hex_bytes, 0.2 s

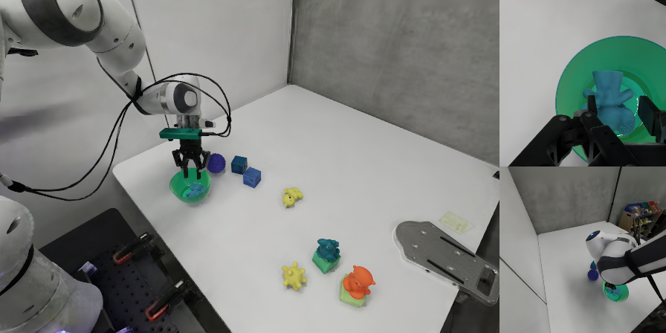R -219 631 639, -2 87 -48, -97 10 21, 47. Camera 737, -1 68 73, 100 2 0

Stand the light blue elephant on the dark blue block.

7E380890C7F080881174A
